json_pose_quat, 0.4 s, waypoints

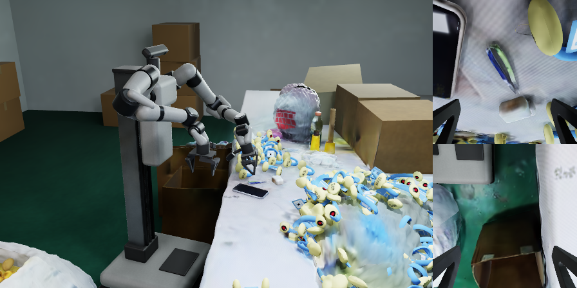R 293 -169 135, -3 2 -100, 100 2 -3, 89. L 455 72 74, 32 7 -95, -17 99 1, 89. Camera 881 -1586 820, -33 88 -34, 94 35 0
{"right": {"position": [0.293, -0.169, 0.135], "rotation": [0.017, -0.700, -0.714, 0.003], "gripper": 0.089}, "left": {"position": [0.455, 0.072, 0.074], "rotation": [0.164, -0.081, 0.983, 0.020], "gripper": 0.089}}

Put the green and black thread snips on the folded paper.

{"left": {"position": [0.460, 0.072, 0.076], "rotation": [0.168, -0.085, 0.982, 0.020]}}
